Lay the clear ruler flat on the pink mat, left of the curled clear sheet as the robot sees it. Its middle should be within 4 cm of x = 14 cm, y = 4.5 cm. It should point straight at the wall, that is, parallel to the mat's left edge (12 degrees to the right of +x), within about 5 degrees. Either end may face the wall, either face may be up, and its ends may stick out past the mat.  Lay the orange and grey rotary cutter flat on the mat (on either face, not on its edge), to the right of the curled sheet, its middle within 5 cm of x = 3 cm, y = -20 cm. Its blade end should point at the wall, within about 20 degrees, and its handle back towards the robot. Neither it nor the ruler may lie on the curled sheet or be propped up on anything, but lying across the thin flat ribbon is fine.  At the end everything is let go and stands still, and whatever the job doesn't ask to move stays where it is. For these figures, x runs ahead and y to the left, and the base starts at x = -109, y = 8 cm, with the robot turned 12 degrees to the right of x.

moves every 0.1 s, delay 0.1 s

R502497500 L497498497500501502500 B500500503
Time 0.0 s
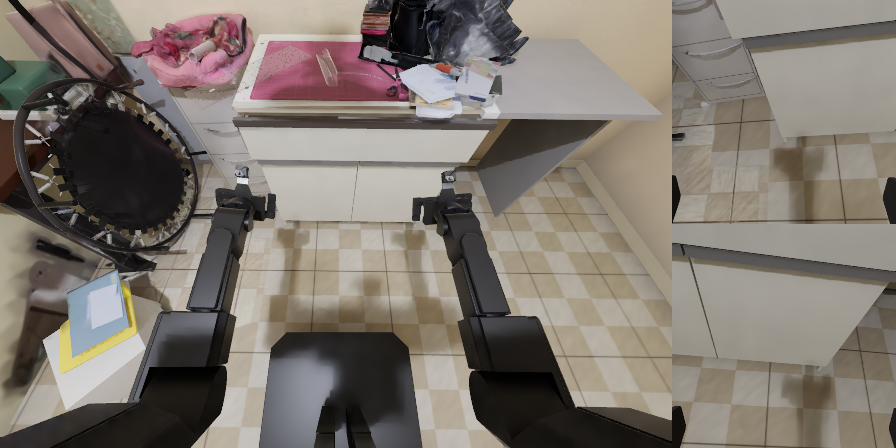C560 R569635349507556583599486502099e576608232 L438633350493555583599515498099e430608233

R505495500499499500500 L492496495501503504500
R510491501498498500500 L484493488502506508495
R517485503499499500500 L476489482504509512496
R524476506499499500493 L472485478505511515493
R525472507499498501493 L472485477505512516495
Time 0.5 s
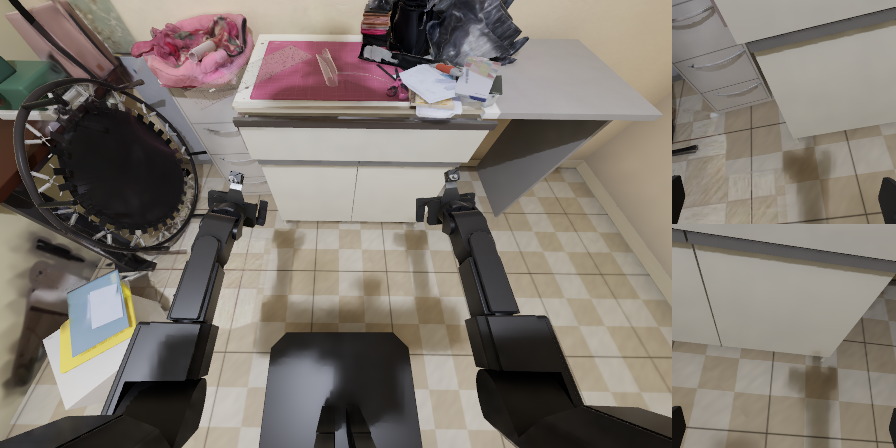C560 R571634348503561579599487506098e580607232 L433631345496553585596526489094e422605228

R527470508499498500492 L473483477505513516492
R528471507498498500500 L474483477504513516495
R526471507498498500494 L474483477504512516492
R527471507499498500500 L475484477505512516495
R527471507499498500493 L474484476505513516492
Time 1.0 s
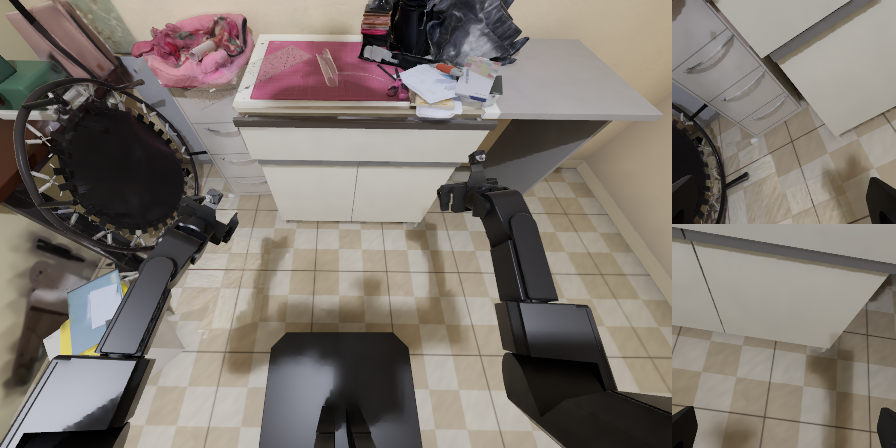C560 R581624350498567575599490512086e590603237 L420626334502547588581551472081e403595216

R528472506498498500500 L474485476504513516495
R527472506498498500493 L471483477504512516493
R527474506497498500500 L473483478504512515500
R527475506497498500494 L473483478504512516492
R528477506497498500500 L473484478504512516495
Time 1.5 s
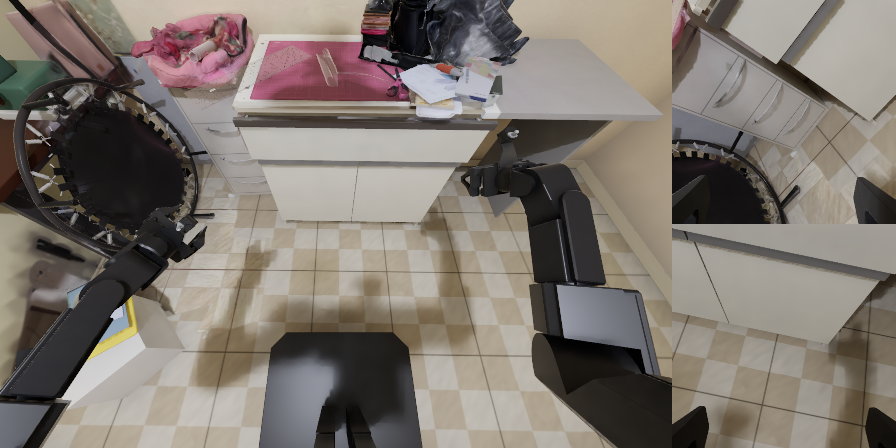C560 R590614352492571570598493518076e599597242 L409621324510543590560569460070e388581207

R529478505497498501494 L473483478505512515492
R529479505496499501500 L474484478504512515495
R529478505496499500493 L474486478504512516492
R528478505497498501495 L473485478504513516500
R528478505496498501493 L472487478503512515493
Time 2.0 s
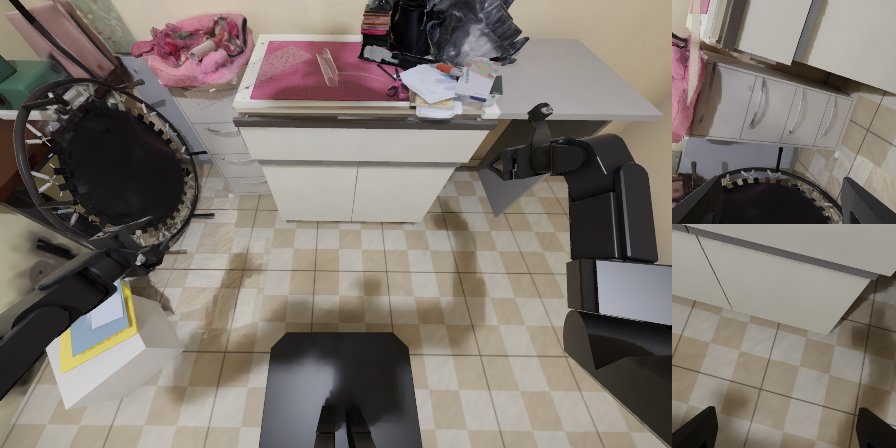C560 R600604354487576564597496525067e608589248 L397615312519540590530585456057e377564199

R528481504496499500500 L471490479502510515500
R519486504 L477495486501506510500
R514491502498500501500 L481496488501505508495
R509494501497499501500e514484502 L483494490502505508495
R513490503e517481502 L481495490501504508500
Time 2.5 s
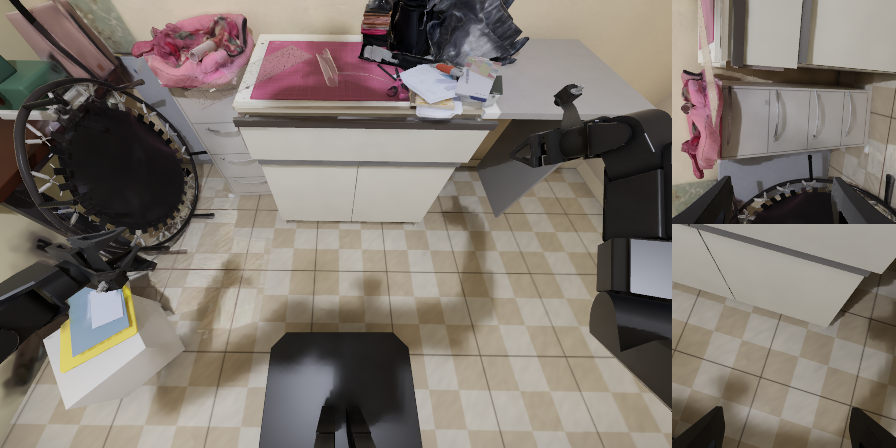C560 R609596355483579559596499529060e615582252 L388610303527539588504591458047e372550195

R514491500498500498500 L484496492501504507500
R507496501 L487497494501503506500
R503498502499499501495 L488497495500502505500
R504497501499499501495e510488500 L490497495500502504500
R507495501e512485500 L490496495501503505500
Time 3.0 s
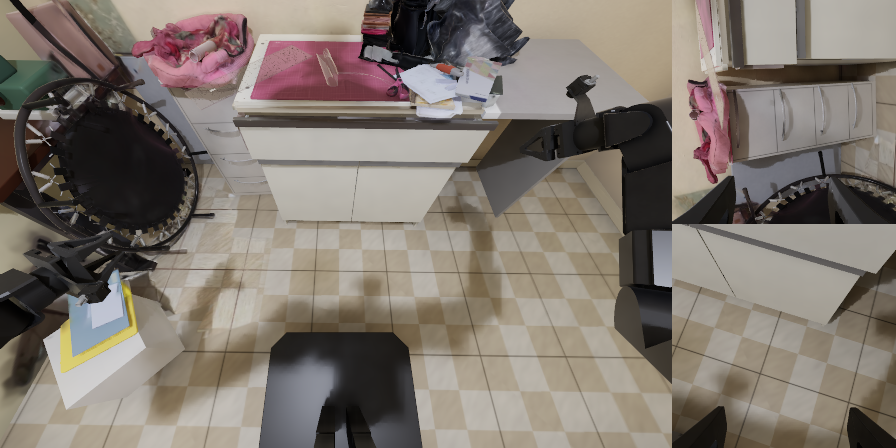C560 R612593356482580557595500530057e619576253 L384608300529540587494591460045e371546194

R510495500 L489497495501503505500
R506495501499500500500 L489498495500502504500
R502498501 L491498498500501503500
R502499501e505493500 L494498500
R502500500 L496498500
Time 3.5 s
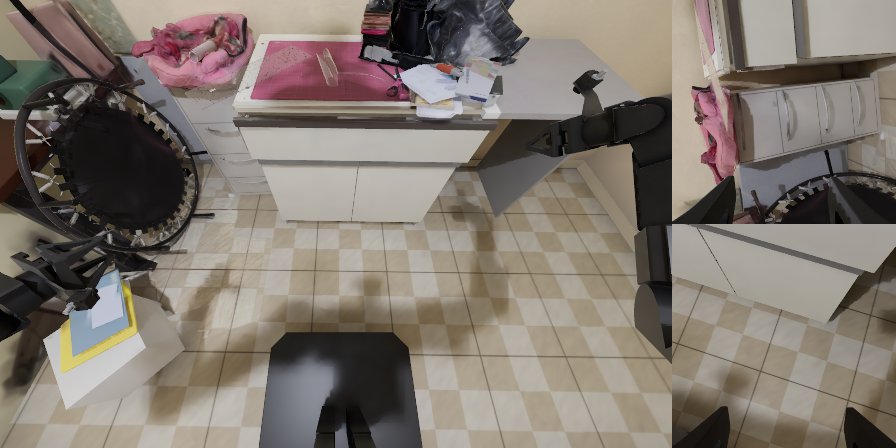C560 R614592356482580556595500530055e622573253 L381608298530541586489591461045e371544193

R503500499 L496498501
R502499500 L496498501
L497499500
L498499500
hold
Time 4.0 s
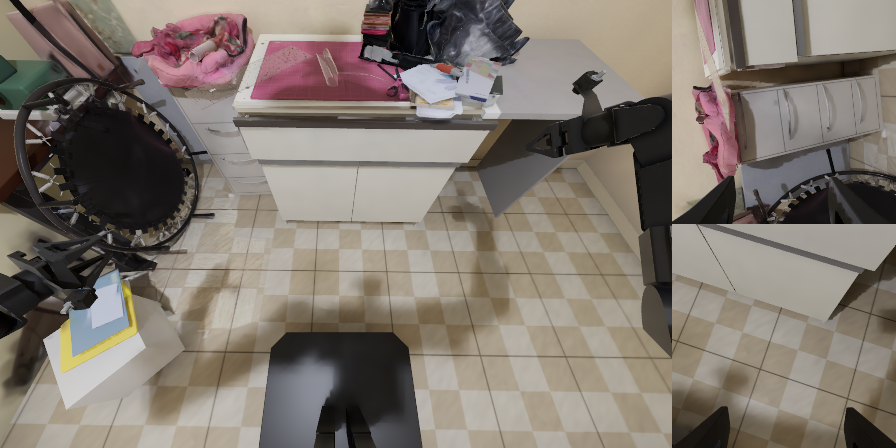C560 R615592356482581556595500531055e623572253 L380607298530541586488591461045e371543193

B505500500
B510500500
B515501500
B519501500
B520501500
B521501499
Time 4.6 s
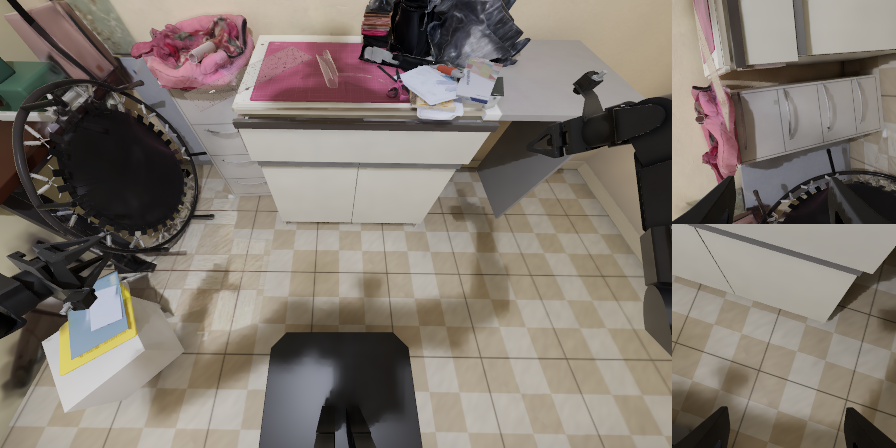C560 R615592356482581556595500530055e623571253 L380607298530541586488591461045e371543193

B520502499
B520502500
B520502500
B520502500
B521502500
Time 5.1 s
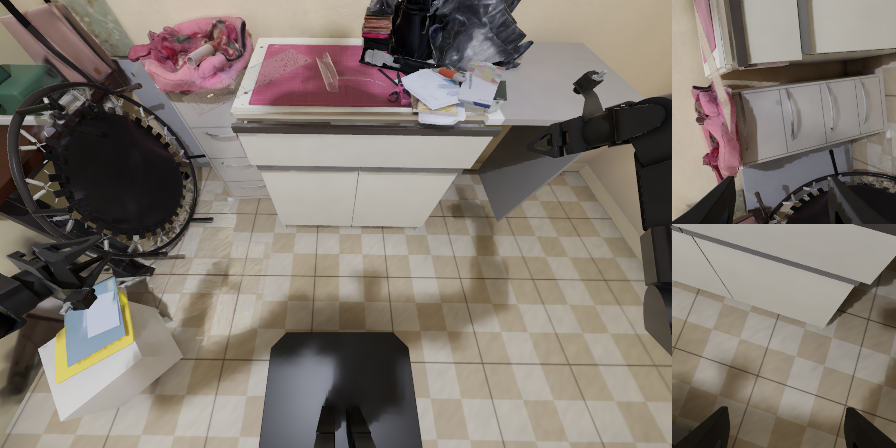C560 R615592356482581556595500530055e623571253 L380607298530541586487591461045e371543193

B521502500
B521502499
B521502499
B520502500
B520502500
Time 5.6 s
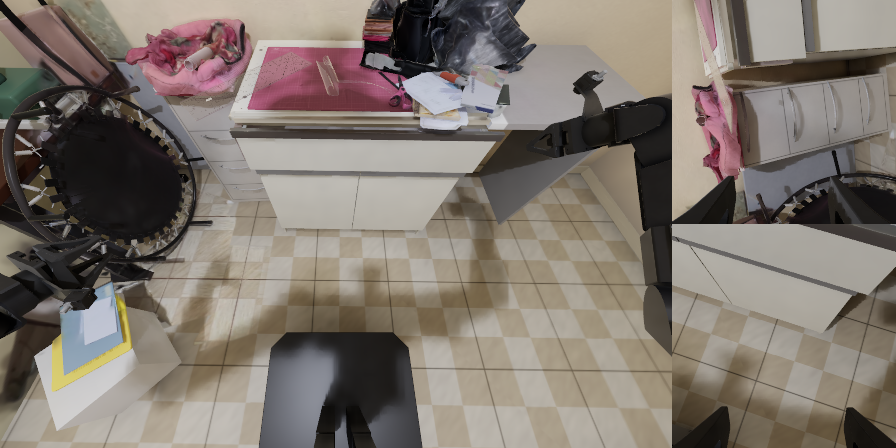C560 R615592356482581556595500530055e623571253 L380607298530541586487591461045e371543193

B520502500
B520502500
B520502500
B521502499
B521502499
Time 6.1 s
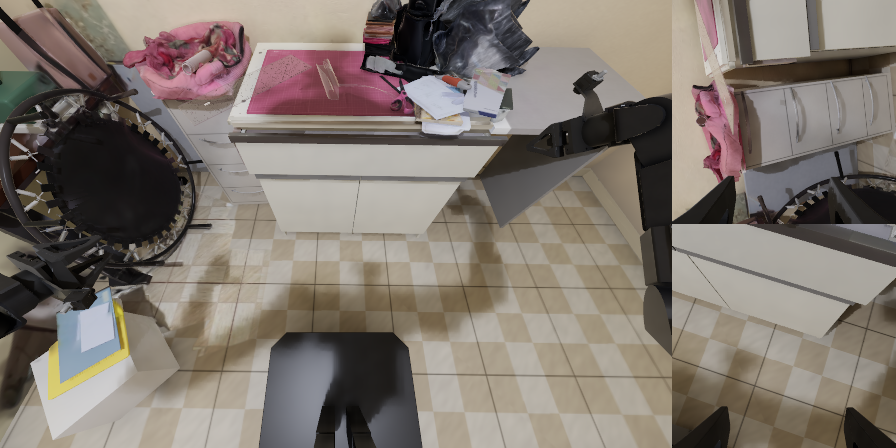C560 R615592356482581556595500530055e623571253 L380607298530541586487591461045e371543193

B521502499
B521502500
B520502500
B520502500
B520502500
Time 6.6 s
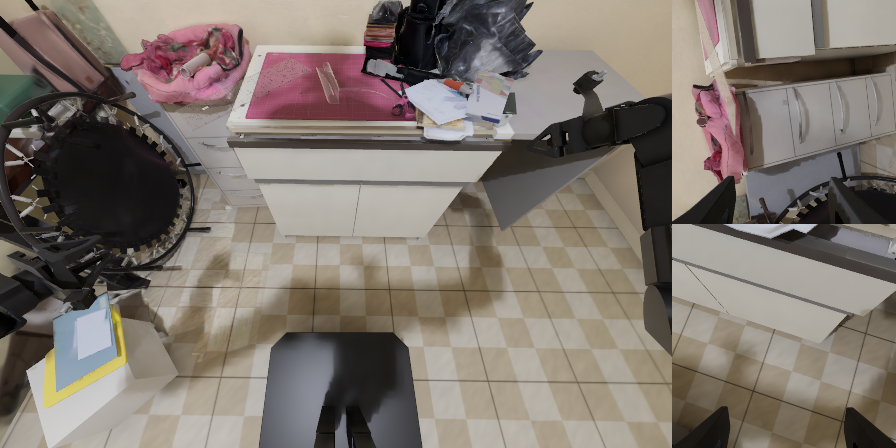C560 R615592356482581556595500530055e623571253 L380607298530541586487591461045e371543193

B520502500
B520502500
B520502500
B521502499
B521502499
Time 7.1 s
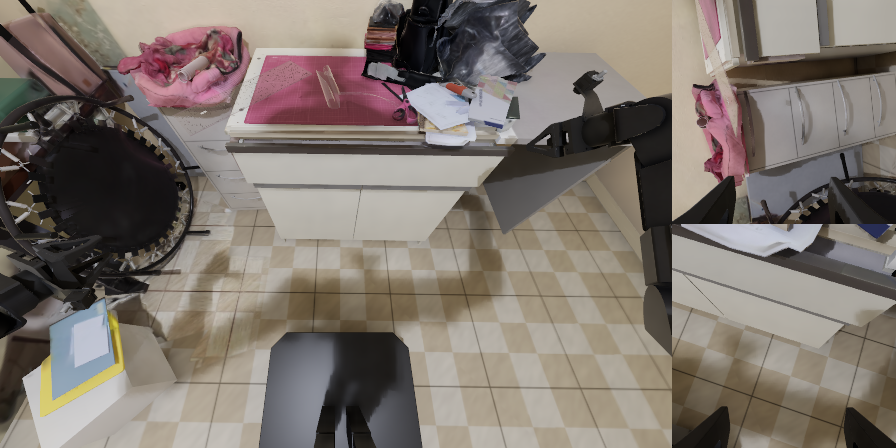C560 R615592356482581556595500530055e623571253 L380607298530541586487591461045e371543193

B521502500
B521502500
B520503499
B520503499
B520502499
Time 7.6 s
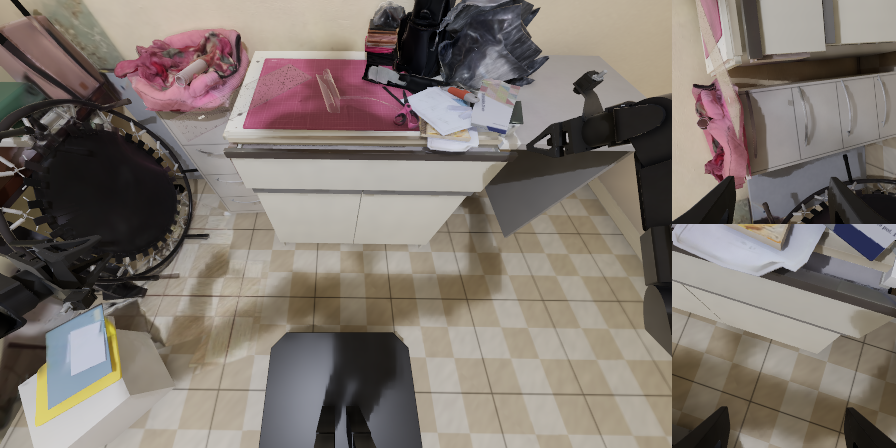C560 R615592356482581556595500530055e623571253 L380607298530541586487591461045e371543193

B520502500
B521502500
B521502499
B521502499
B521502500
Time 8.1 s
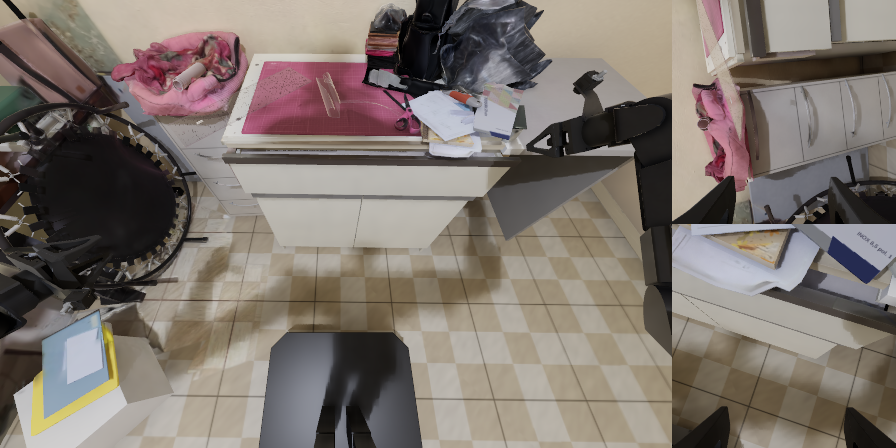C560 R615592356482581556595500530055e623571253 L380607298530541586487591461045e371543193

B520502500
B520502499
B520502500
B520502500
B520502499
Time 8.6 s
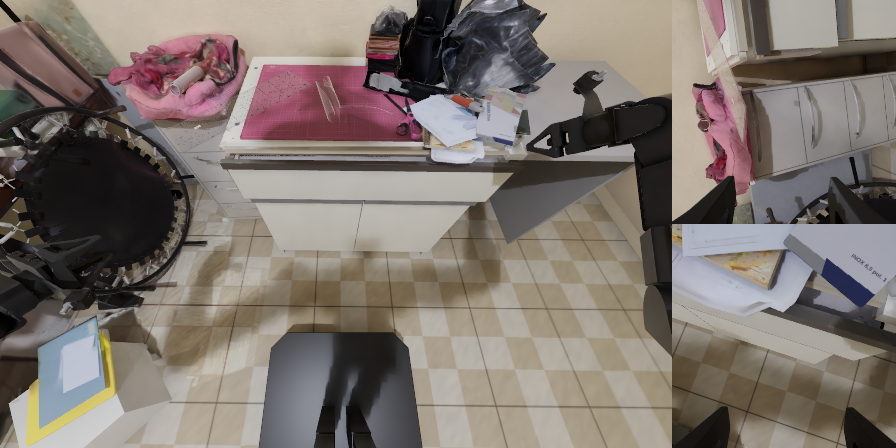C560 R615592356482581556595500530055e623571253 L380607298530541586487591461045e371543193

B521502499
B521502499
B521502499
B521502500
B520502500
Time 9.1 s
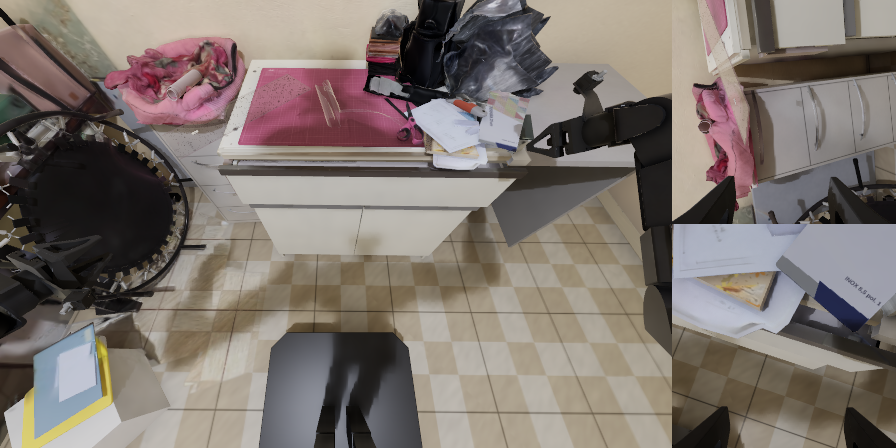C560 R615592356482581556595500530055e623571253 L380607298530541586487591461045e371543193

B520502500
B520502500
B520502499
B520502499
B520502500
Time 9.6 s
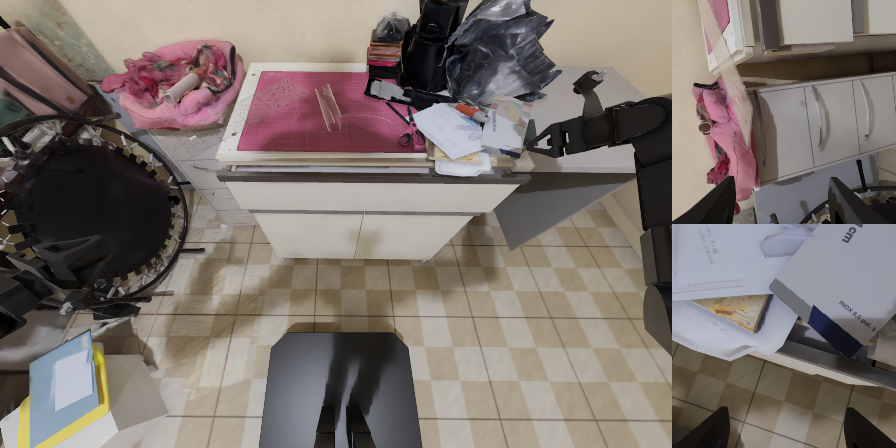C560 R615592356482581556595500530055e623571253 L380607298530541586487591461045e371543193

B520502500
B521503499
B521503499
B521503499
B521502500
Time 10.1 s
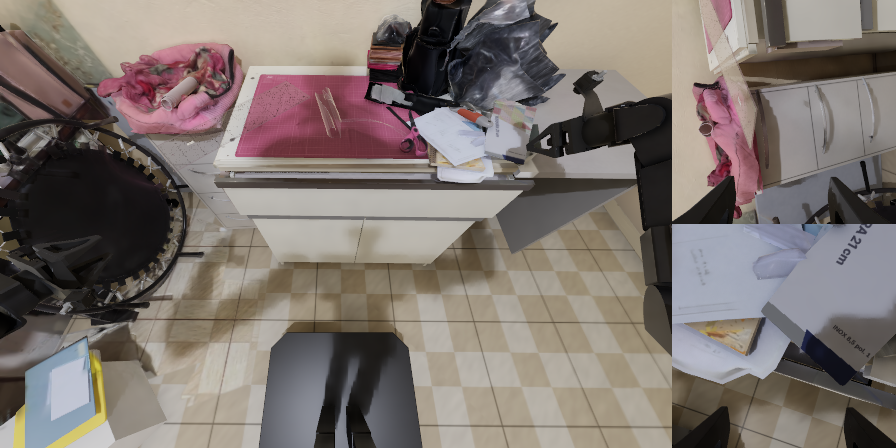C560 R615592356482581556595500530055e623571253 L380607298530541586487591461045e371543193

B520502500
B520502500
B520502499
B520502499
B521502500
